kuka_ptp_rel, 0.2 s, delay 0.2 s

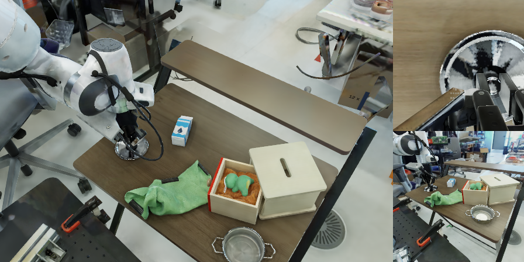R joints 44 41 -19 -114 23 151 3, 540 240 18, -1 -2 -100, -10 100 -2, 18. Camera 224 -341 805, 47 46 -76, 70 -72 0

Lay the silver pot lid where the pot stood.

PTP_REL {A1 0.11, A2 0.10, A3 -0.11, A4 0.13, A5 0.20, A6 -0.04, A7 -0.09}
GRIP(0.0)
